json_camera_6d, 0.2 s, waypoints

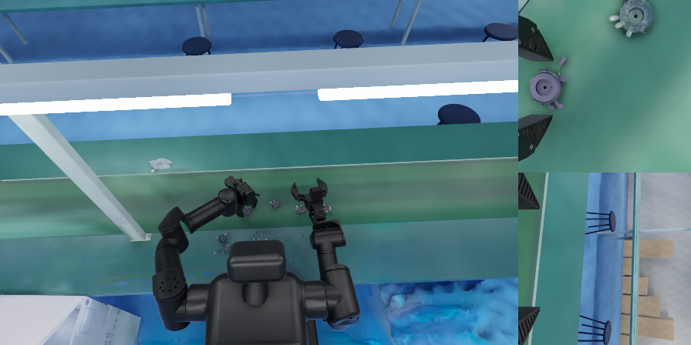R 223 36 1387, -16 -63 76, 98 -16 6, 108. L -61 194 1456, 4 57 82, 75 -56 35, 66. Camera 1324, -3 -57 -82
{"right": {"position": [0.223, 0.036, 1.387], "rotation": [-0.084, -0.758, -0.647, 0.984, -0.164, 0.064], "gripper": 0.108}, "left": {"position": [-0.061, 0.194, 1.456], "rotation": [-0.656, -0.608, 0.447, 0.754, -0.556, 0.351], "gripper": 0.066}}

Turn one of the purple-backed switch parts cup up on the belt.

{"right": {"position": [0.223, 0.036, 1.387], "rotation": [-0.084, -0.758, -0.647, 0.984, -0.164, 0.064], "gripper": 0.108}, "left": {"position": [-0.061, 0.196, 1.457], "rotation": [-0.659, -0.607, 0.445, 0.752, -0.556, 0.355], "gripper": 0.066}}
